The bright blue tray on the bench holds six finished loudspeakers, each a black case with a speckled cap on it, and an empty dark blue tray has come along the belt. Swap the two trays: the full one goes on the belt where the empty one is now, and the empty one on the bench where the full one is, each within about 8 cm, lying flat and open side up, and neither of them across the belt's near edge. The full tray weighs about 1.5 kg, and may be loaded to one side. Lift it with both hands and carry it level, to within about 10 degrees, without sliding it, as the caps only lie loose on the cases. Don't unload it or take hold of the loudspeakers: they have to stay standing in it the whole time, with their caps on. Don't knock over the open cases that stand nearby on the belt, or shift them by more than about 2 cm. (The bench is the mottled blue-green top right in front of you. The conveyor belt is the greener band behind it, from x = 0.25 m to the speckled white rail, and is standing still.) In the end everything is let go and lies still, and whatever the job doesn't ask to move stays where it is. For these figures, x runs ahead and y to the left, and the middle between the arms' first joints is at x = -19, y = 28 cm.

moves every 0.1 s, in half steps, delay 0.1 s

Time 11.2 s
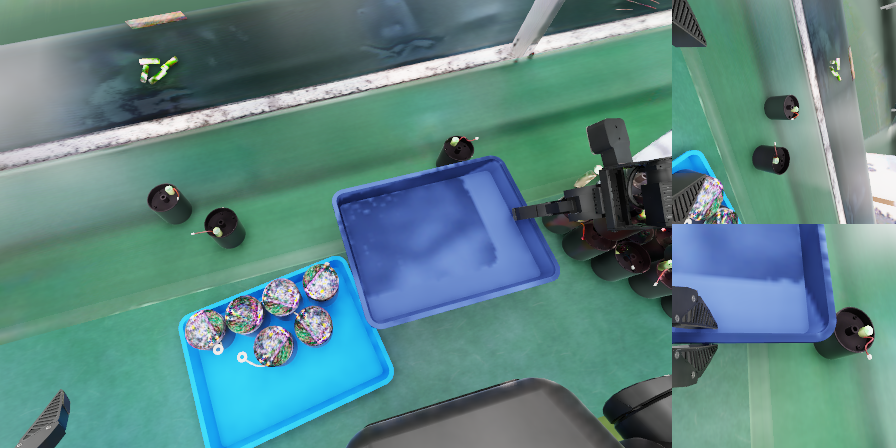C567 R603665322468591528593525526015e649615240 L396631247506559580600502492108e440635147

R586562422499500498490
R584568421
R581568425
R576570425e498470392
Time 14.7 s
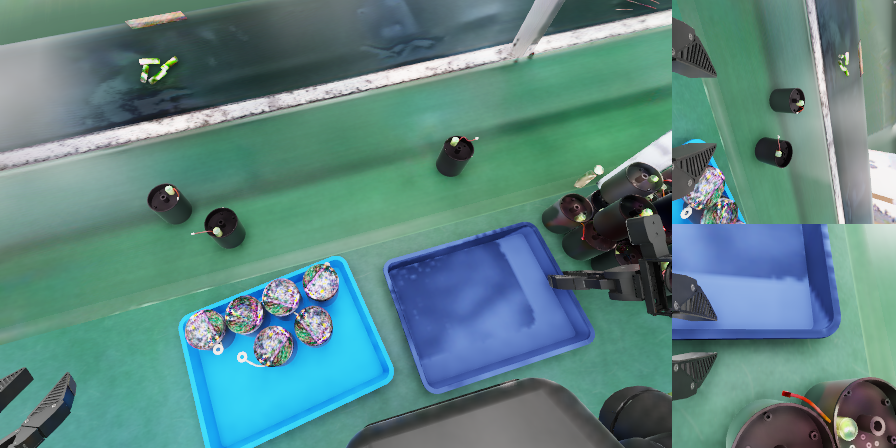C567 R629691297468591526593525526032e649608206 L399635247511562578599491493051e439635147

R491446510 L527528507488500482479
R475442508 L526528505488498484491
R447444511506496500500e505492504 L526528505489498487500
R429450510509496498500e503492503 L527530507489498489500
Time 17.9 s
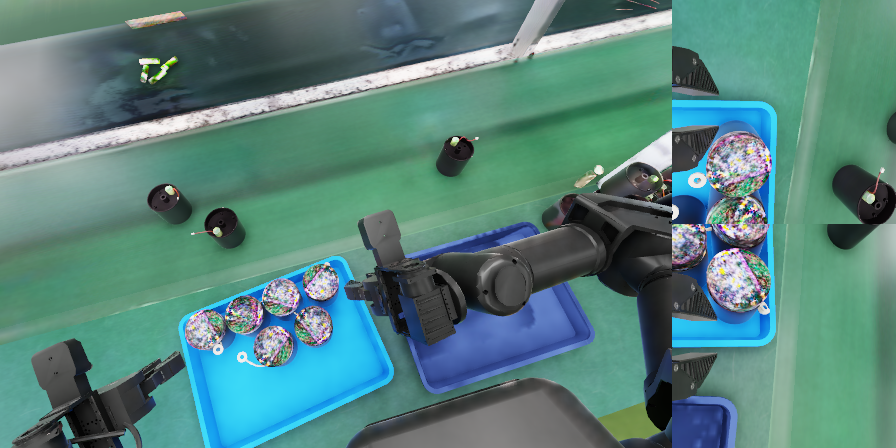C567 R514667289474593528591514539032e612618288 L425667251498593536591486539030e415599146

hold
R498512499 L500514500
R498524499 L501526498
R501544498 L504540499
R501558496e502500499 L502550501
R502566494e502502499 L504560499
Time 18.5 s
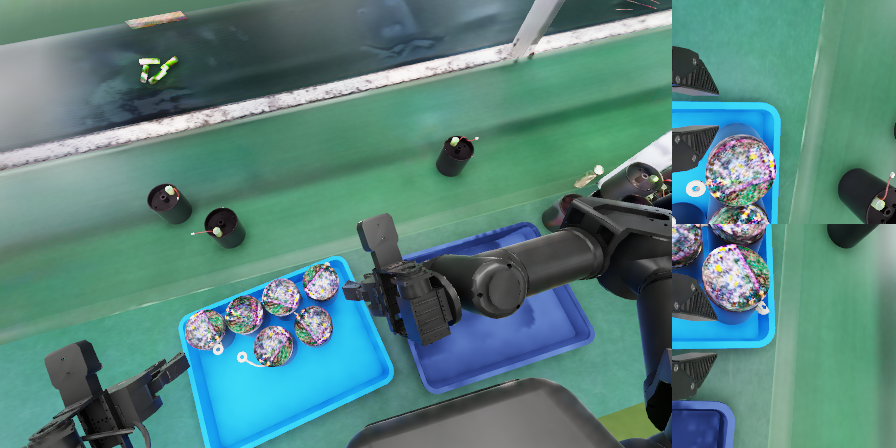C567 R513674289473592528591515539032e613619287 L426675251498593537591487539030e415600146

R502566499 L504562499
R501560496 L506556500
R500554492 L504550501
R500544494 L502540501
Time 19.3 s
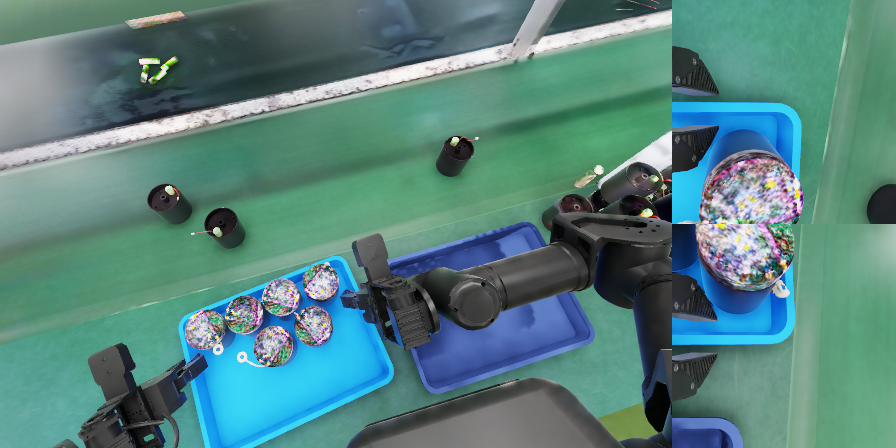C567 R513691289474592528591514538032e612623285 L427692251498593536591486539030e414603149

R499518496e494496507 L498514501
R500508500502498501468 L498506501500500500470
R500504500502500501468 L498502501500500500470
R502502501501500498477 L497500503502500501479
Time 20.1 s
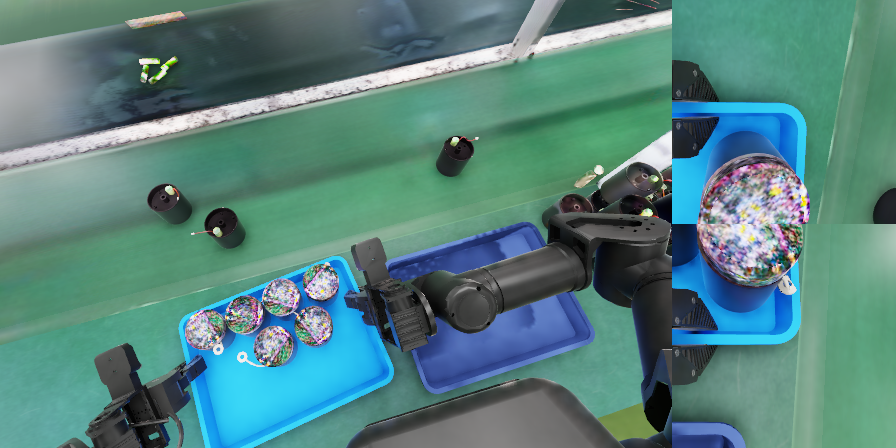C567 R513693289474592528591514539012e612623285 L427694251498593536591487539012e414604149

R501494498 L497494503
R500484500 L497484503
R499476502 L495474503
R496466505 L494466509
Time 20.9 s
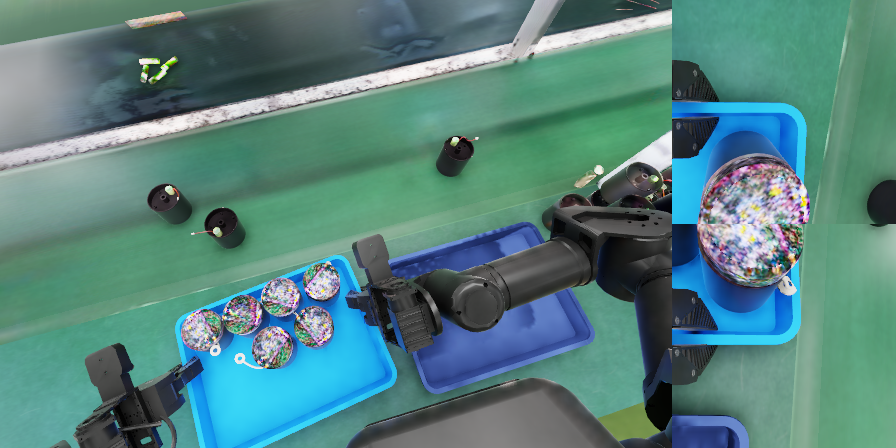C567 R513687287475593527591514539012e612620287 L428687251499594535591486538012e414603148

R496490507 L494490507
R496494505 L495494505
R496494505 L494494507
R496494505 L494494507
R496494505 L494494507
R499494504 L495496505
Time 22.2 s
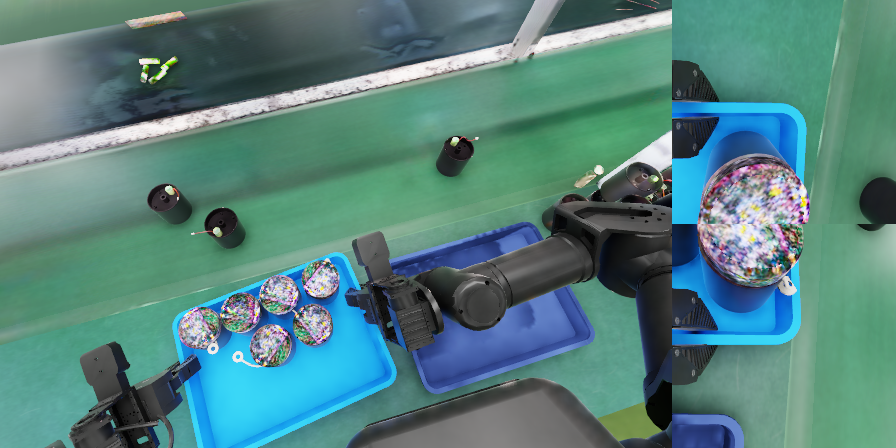C567 R513685288474592528591514539012e612618288 L427685251499593536591486539013e414603148

R516476519 L513476520
R522476525 L519476528
R534476536 L530476541
R542476543501502498490 L537478547500502500490
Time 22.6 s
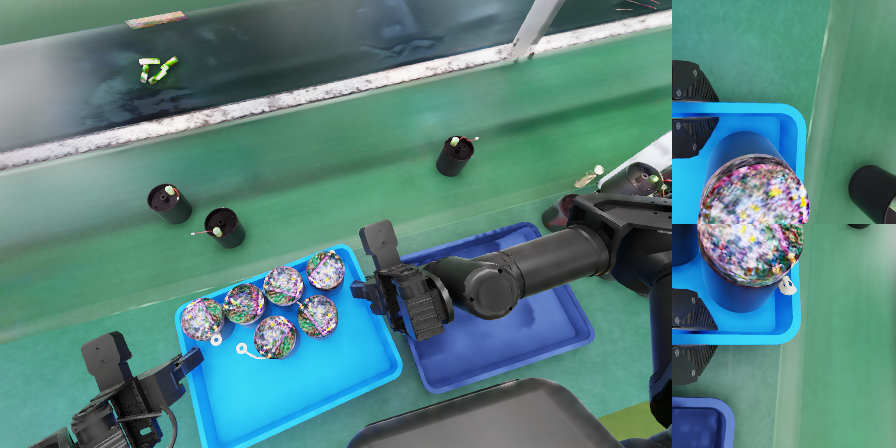C567 R517680293474592528591514539013e617613288 L431680257498593536591487539013e409601155

R553478556 L548480561
R559482564500504500490 L554482569501504498490
R567490574 L564490578
R572498578 L567498582500504500490
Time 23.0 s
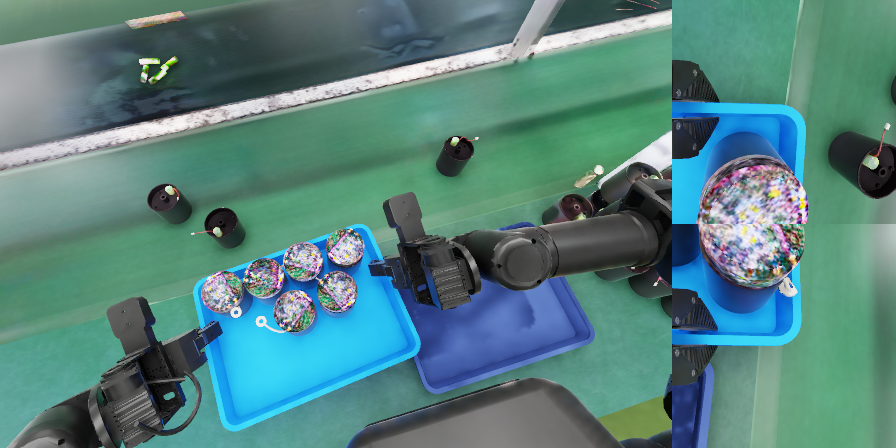C567 R528676305474592529592514537013e627604285 L441676271499593537592486537013e400596175

R574500580501504498490 L569502583
R574500580499506498490 L569502583500506500490
R565498582 L560504585
R558498584500506500490 L553502587500506500490
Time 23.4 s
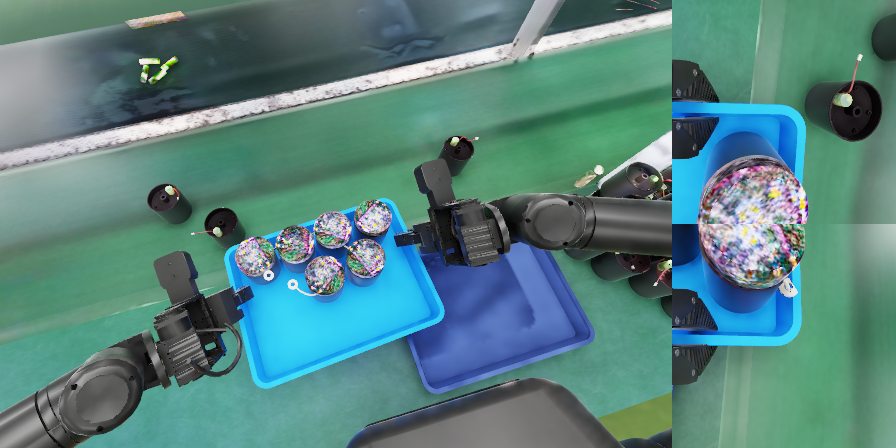C567 R542677321476593529593513535012e635597281 L455677288500593536593486535013e395586205

R544496589499506502490 L538500595
R534498590 L529500599
R519496596500504500490 L513500603500502500490
R509494598502506501490 L502498606500504500490
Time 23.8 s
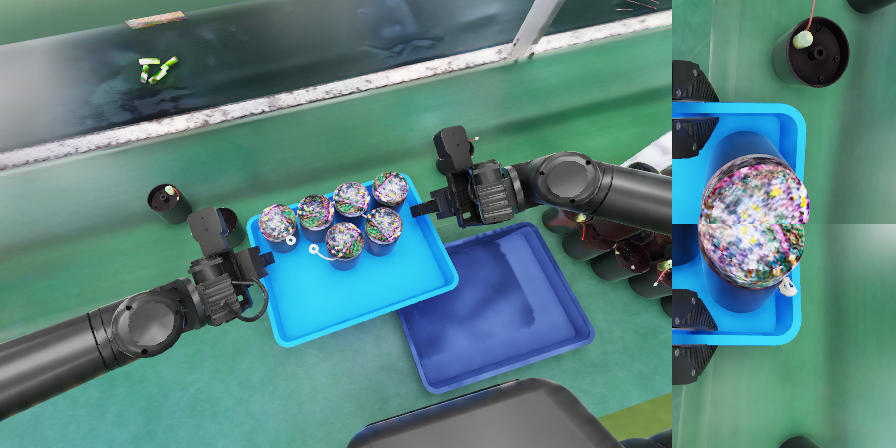C567 R550677338477593529593513533012e634595282 L462677307501593536594486533013e401581228

R495496602e455522535 L488498611
R488496605e443524541 L482500613502502501490
R480504602499506502490 L476506612
R481510599498506501490 L475512607500502500490
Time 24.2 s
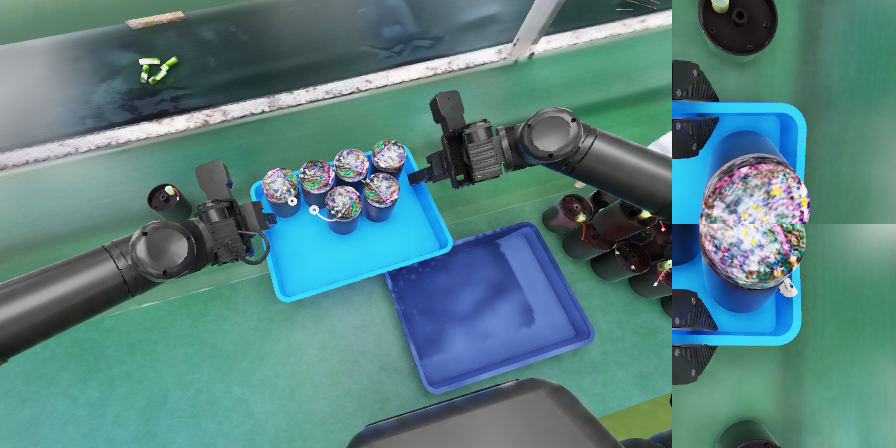C567 R548677358478593530594513531012e624598289 L460677329502593536594486530013e410579242

R482512597 L475516605
R483516593499504502490 L476520603500502500490
R484526581 L480528590
R484530572 L478534579
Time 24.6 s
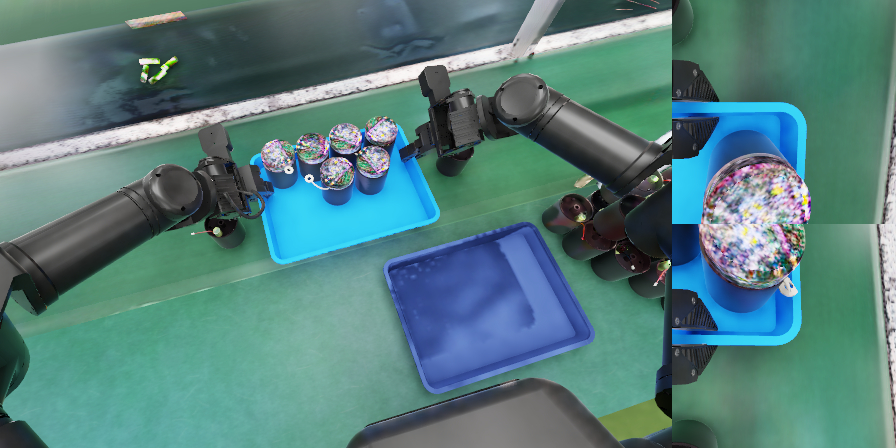C567 R545681376478593531595513529012e609599297 L456681349503593536595486528013e421582254

R487534556500504500490e426512521 L483538562
R488532544e434512515 L484538552
R488534528 L487536534500500500490
R491530516 L488534522
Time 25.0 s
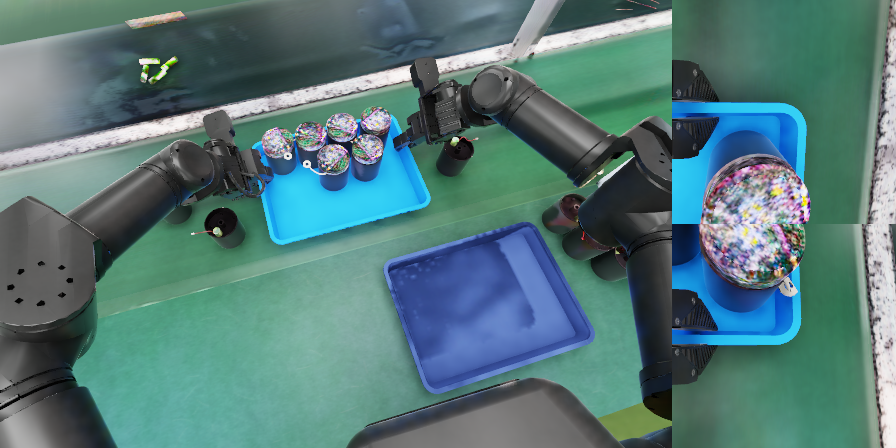C567 R544688386479593531595512528012e598600301 L454688360503593536595486527013e431588261

R494522509 L493526511
R497514503 L495520505
R496510501 L496514501
R496508499 L494510498
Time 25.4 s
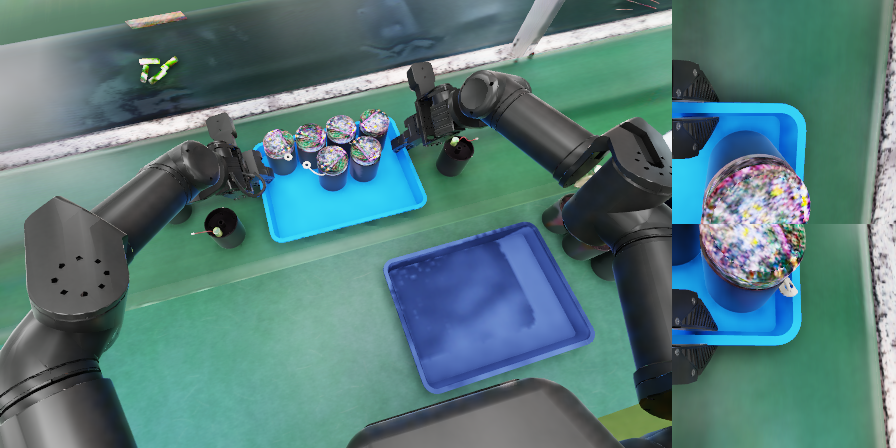C567 R544691387479593531595512528012e594601301 L454691361504593537595486527013e434591263

R494504498 L494506498
R494502498 L494504498
R494502498 L494504498
R494502498 L494504498
R494502498 L494504498
R496502499 L494502498
R496502499 L497502497
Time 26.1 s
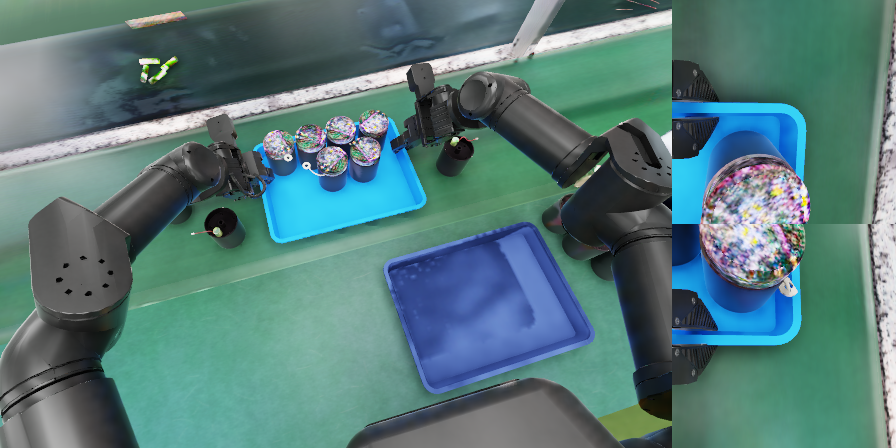C567 R544691387479593531595513528012e593602301 L454692361504593537595485527013e434592263

R496502499 L497502497
L497502497
hold
hold
hold
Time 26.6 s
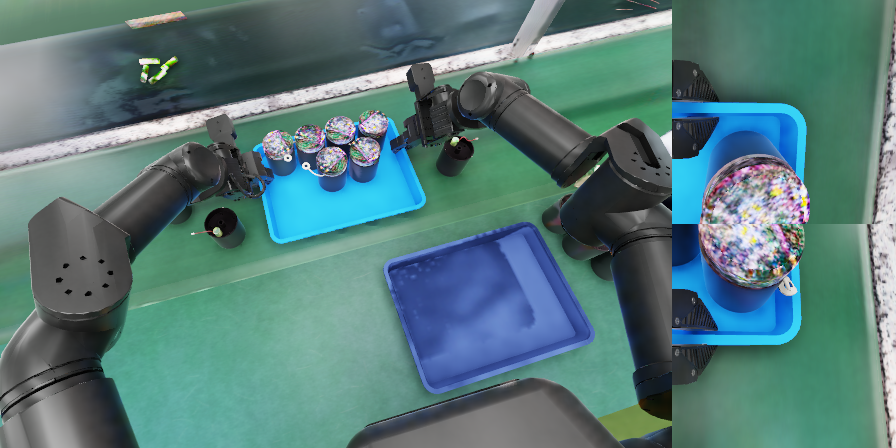C567 R543692387478592531595513528012e593602301 L453692361504593537595486527013e434592263

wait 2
R501500498499500502518 L500500500499500502517
R501500498499500502518 L500500500499500502517
R502500499500500500516 L502500501500500500515
R508504500499500496507 L504502499500502500507
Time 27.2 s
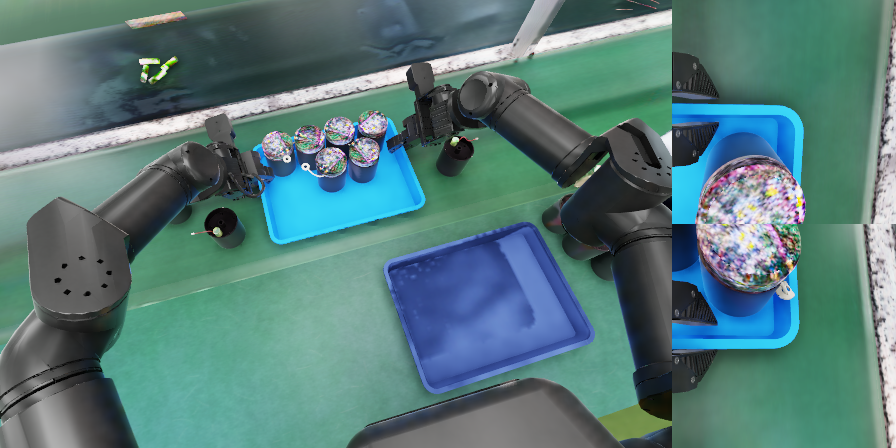C567 R542691387476592531595515528027e593601301 L453692361503593537595486528027e434592263

R508504500 L504502499
R504502499 L505504497
L505502497
R504502499 L504502499
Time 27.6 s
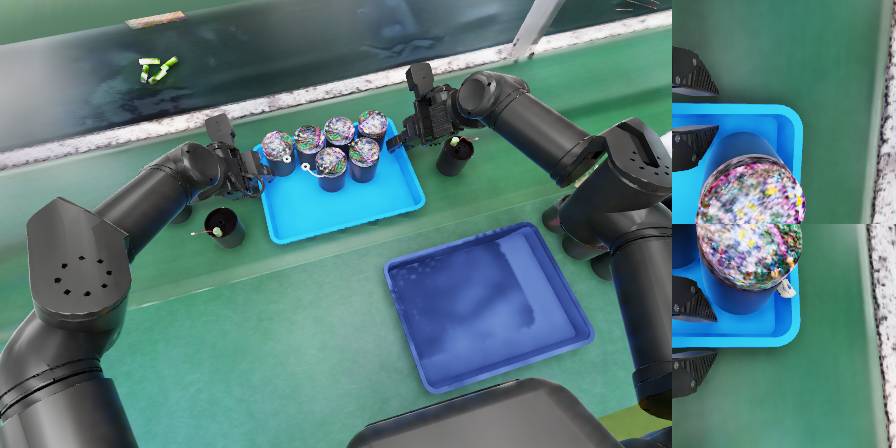C567 R542691387478592531595514528029e593601301 L453692361503593537595486528029e434591263

R504494501 L500494500
R504484501 L498484499
R503462503 L496466499
R503446503 L498452499
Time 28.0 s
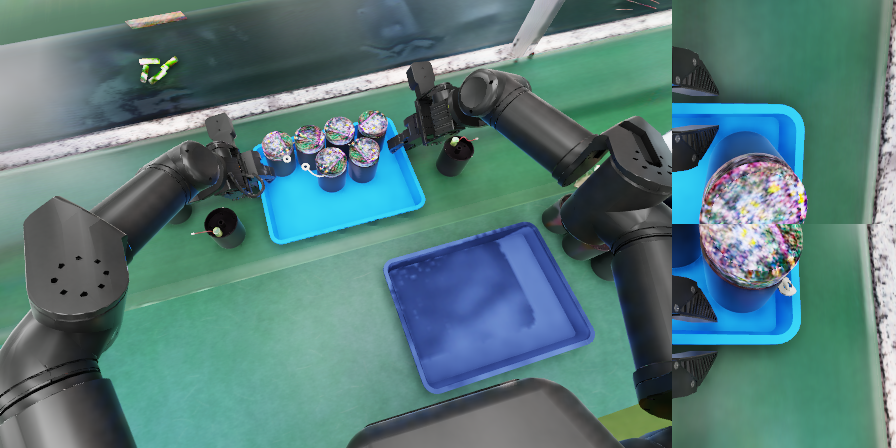C567 R544689387479593530595513527029e594600301 L453689360502593536595487527029e432589262

R503424505 L495440488
R503410505 L490436476
R508404500 L484436458501500498540
R517408492 L486438446501500498540
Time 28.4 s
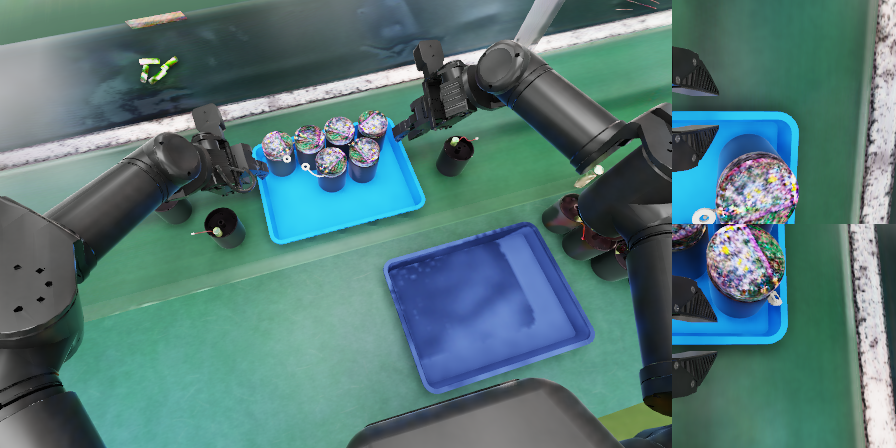C567 R545673386479593530595513527029e599595301 L450678355502593536595487528037e424583256

R537428471501500504500e565500480 L480448428501500498540
R549446455e585512469 L479454416502502499540
R571482430 L477458409502502499540
R583502415497500503500 L478460407501502498530
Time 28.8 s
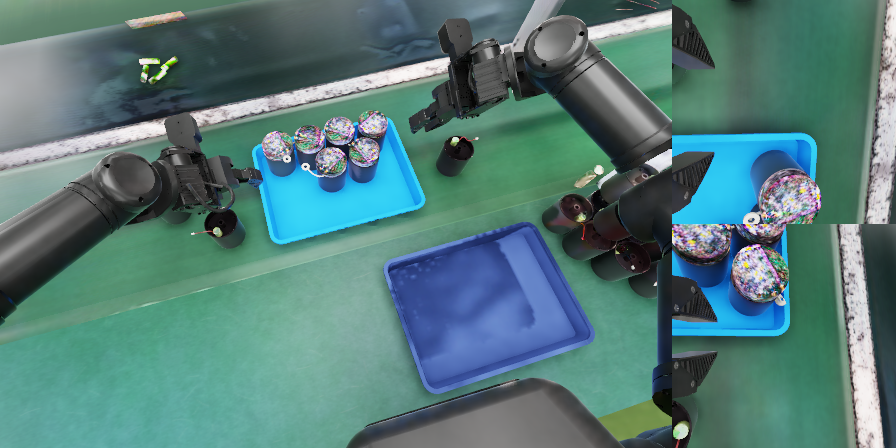C567 R554662378477592531595515528029e615594295 L444669339502593537595486528091e410577242

R599516405497500503500 L477460409500502500516
R602518401 L475460408500502500505
R601520395497500503500 L475460408
R599520394 L473462410
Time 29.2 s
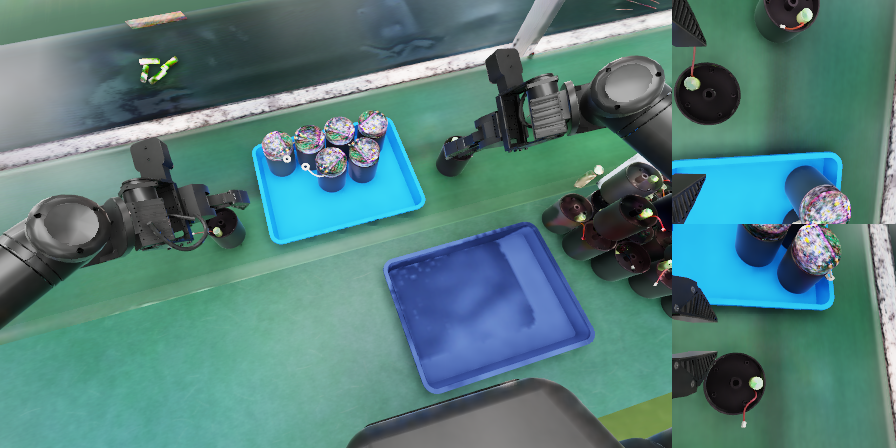C567 R573664359474592530594518528029e637592278 L438662320503593536595487528108e400576223

R604520398498500501500 L478466421
R603520397498500501500 L481470433
R605520396498500501500 L485476448
R603520395 L488480459
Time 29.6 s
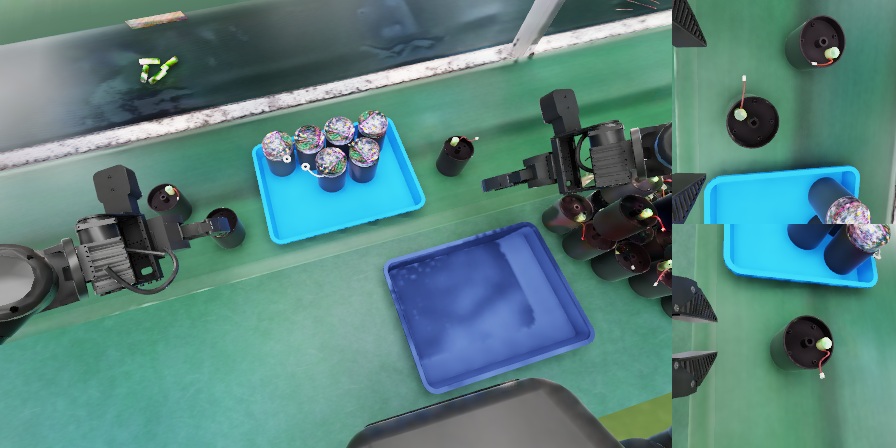C567 R593667339471591529594521528029e651579257 L433657306503593536595486528108e395578208

R605520396496500501500e517394399 L495488480
R604520393e502392407 L502494494
R610524391494500498500 L504496501
R602524391 L502496501
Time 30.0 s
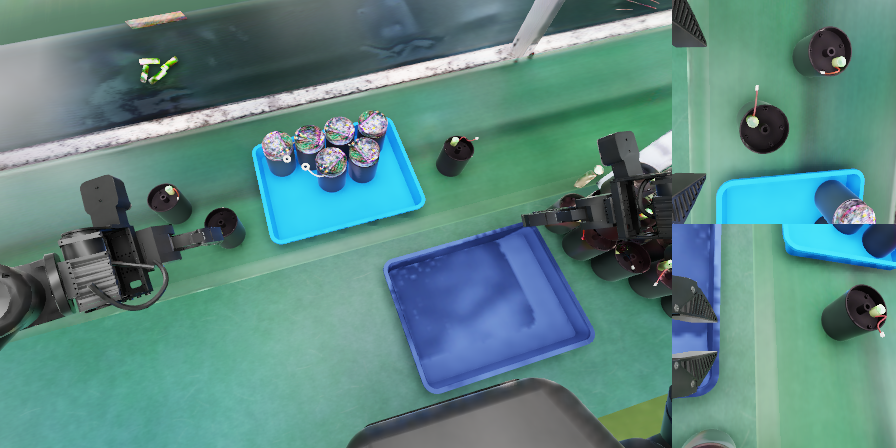C567 R613670320468591527593523529029e654562238 L432656303503593536595486527108e395580204

R592518405498502501500
R580514418497502503500
R562510438
R550508453
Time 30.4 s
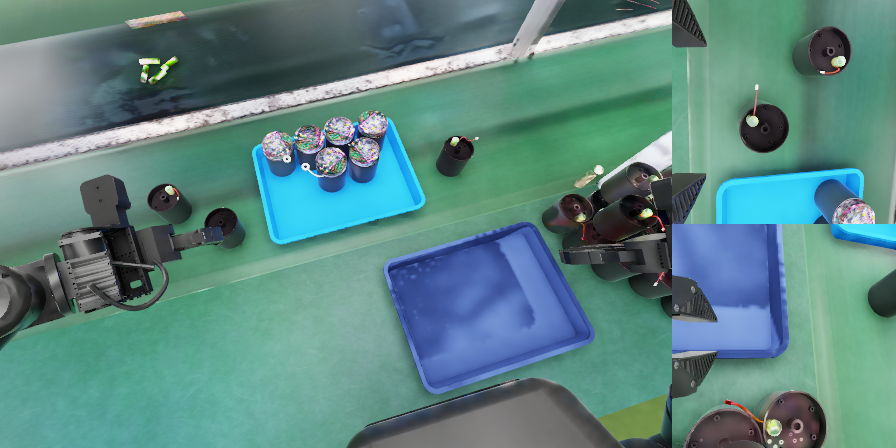C567 R629673303467591526593525528029e652554226 L432655303503593536595486527108e395580203

R525504476e492484490
R508502492e496490501
hold
hold
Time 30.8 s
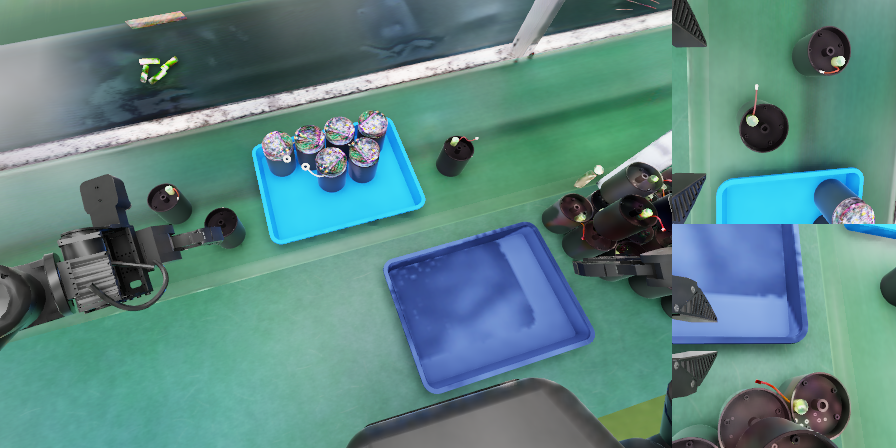C567 R632674300468591526593525528029e651552223 L432655303503593536595486527108e395580203

hold
R496512499
R494524498
R491542495
R489552495
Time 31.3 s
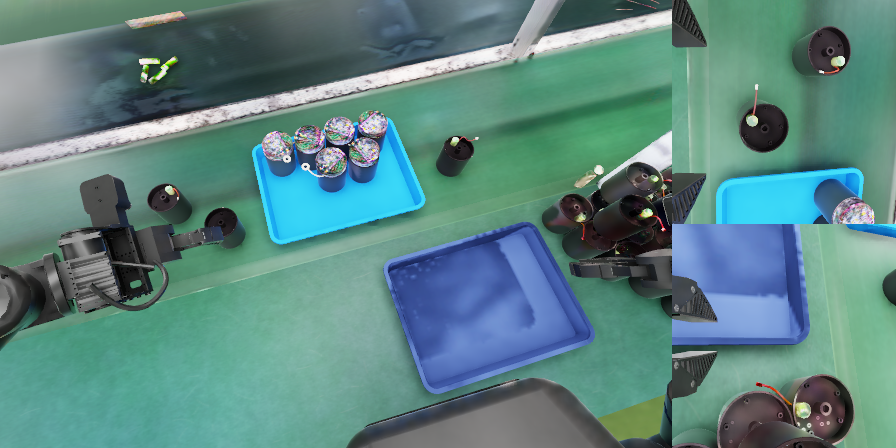C567 R631678300468591526593525527029e652554225 L432655303503593536595486527108e395580203

R487552494
R488548497
R492542498
R494536498
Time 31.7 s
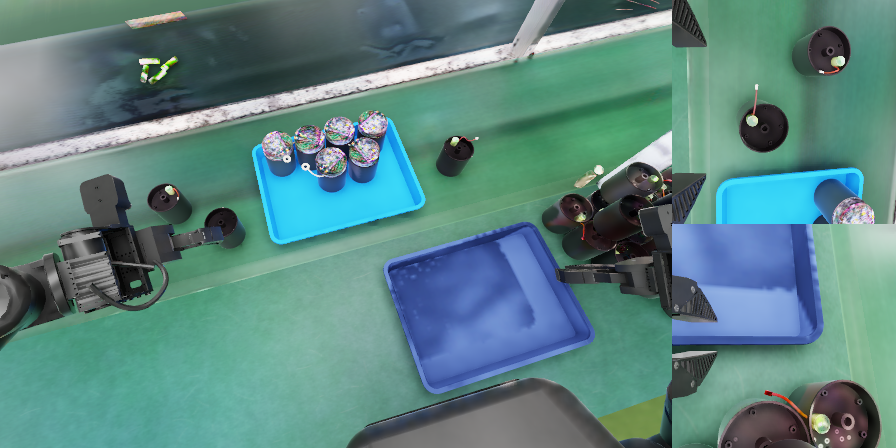C567 R629687299467591526593525527029e654559229 L432655303503593536595486527108e395580203

R496530499
R496528501
R496522501
R498516501
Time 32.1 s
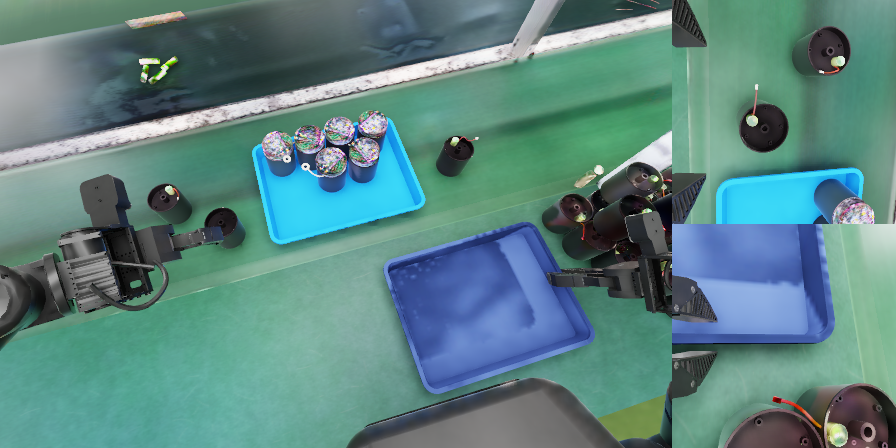C567 R628693299467591526593526527029e655562231 L432655303503593536595486527108e395580203

R499508502500500500471
R499504502500500500471
R501500502500500500479
R498500501499500502485
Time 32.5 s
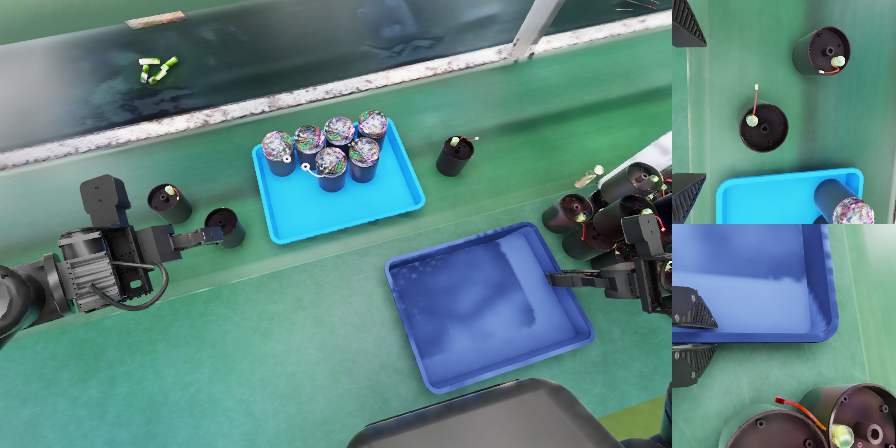C567 R628694299468591526593525527016e655563232 L432655303503593536595486527108e395580203

R498500501499500502485
R498500501500500500485
R498492501
R498484501
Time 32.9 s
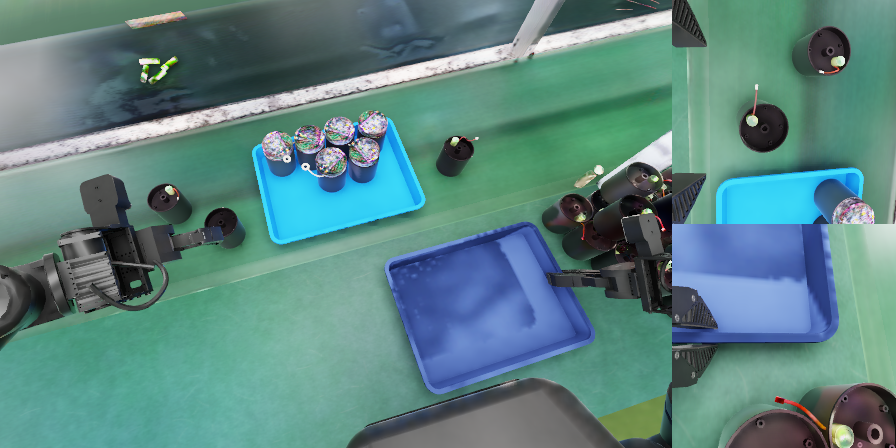C567 R628694299468591525593525527016e655562232 L432655303503593536595486527108e395580203

R498472501
R499462504
R497464503
R497468503
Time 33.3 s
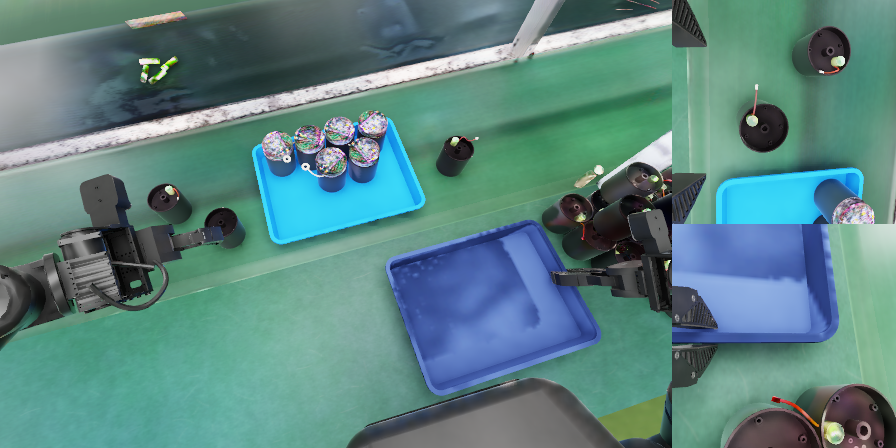C567 R628688299468591525593525527016e654560230 L432655303503593536595486527108e395580203

R496480501
R497490503
R498496501
R497496503
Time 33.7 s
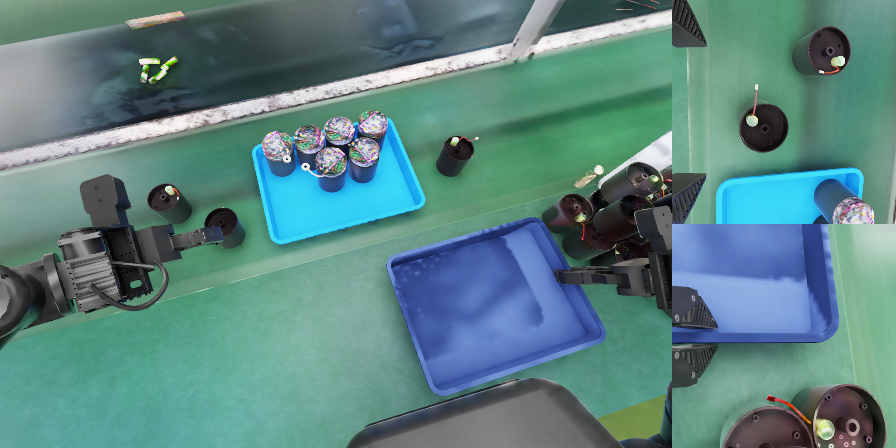C567 R628686299468591525593525527016e654558228 L432655303503593536595486527108e395580203

R497496503
R498496501
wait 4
R476498496
R455498490
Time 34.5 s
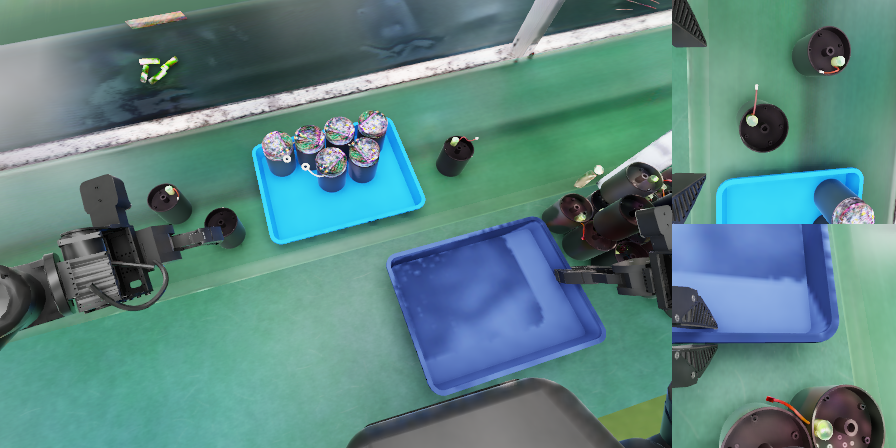C567 R627686298468591526593525527016e654558228 L432655303503593536595486527108e395580203

R424496483502500499490
R410494480
R380492469
R366492468
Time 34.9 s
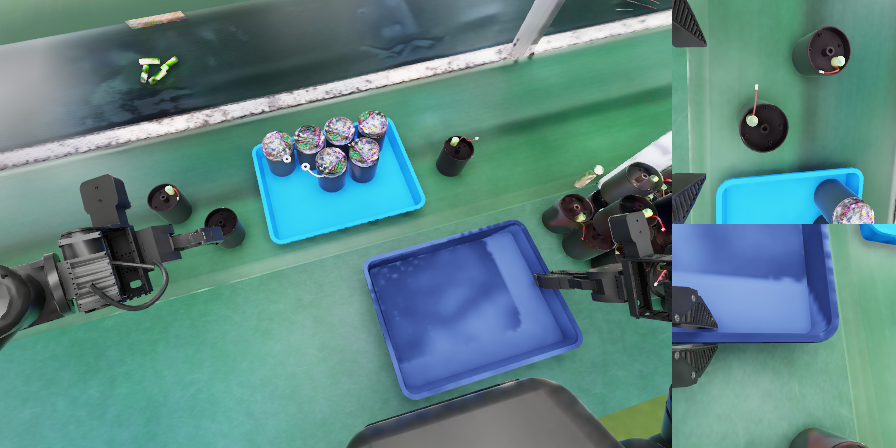C567 R611685295470591527594523526016e654559229 L432655303503593536595486527108e395580203

R350494463499496502490
R348494463500496500490e508538560
R347496460e507556581
R346500456
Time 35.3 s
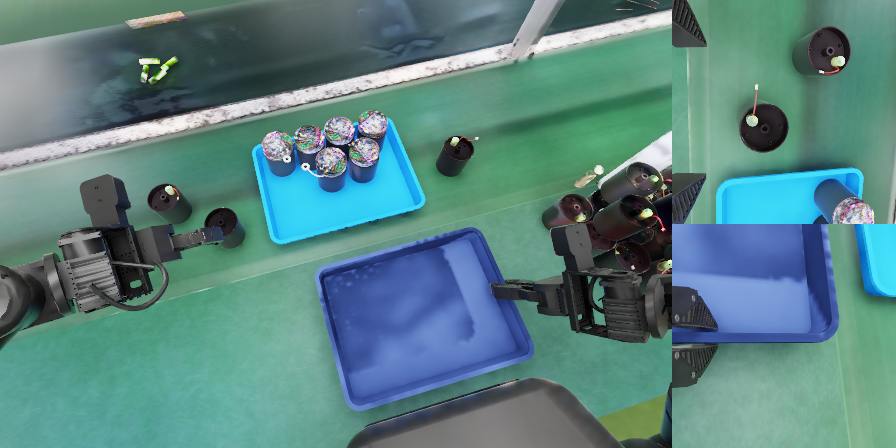C567 R582683289471592528594521526016e655568238 L432655303503593536595486527108e395580203

R349502455
R346502456
R344504456
R342506455498498506490
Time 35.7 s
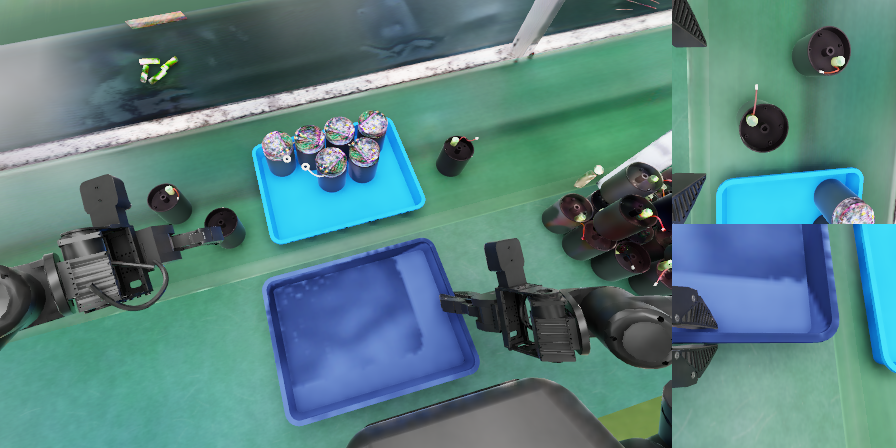C567 R555684282472592528594521526016e649591258 L432655303503593536595486527108e395580203

R350508457498498506490
R358514457
R383518466e396632525
R402522471e411606501
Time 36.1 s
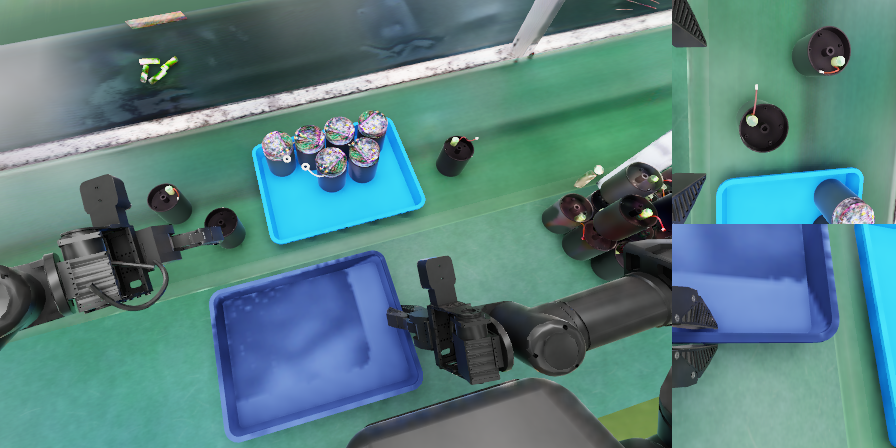C567 R528687276470591528594522527016e631618273 L432655303503593536595486527108e395580203

R437526481
R456526486
R481522495
R493520496
